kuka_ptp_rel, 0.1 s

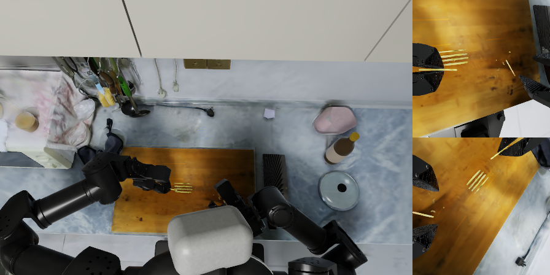R joints -16 -37 38 -139 -104 70 -74, 293 -35 133, 45 33 -83, 61 -79 2, 54. L joints -53 72 -69 -132 20 39 -56, 321 156 132, -8 -46 -89, -98 18 -1, 1. Camera 62 -10 1304, 37 2 -93, 3 -100 -1

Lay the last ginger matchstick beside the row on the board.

R: PTP_REL {A1 0.85, A2 -1.09, A3 0.42, A4 -0.48, A5 2.41, A6 -1.91, A7 2.10}
R: GRIP(41.1)
L: PTP_REL {A1 0.41, A2 -0.66, A3 -0.19, A4 0.35, A5 0.17, A6 0.54, A7 0.70}
L: GRIP(0.0)
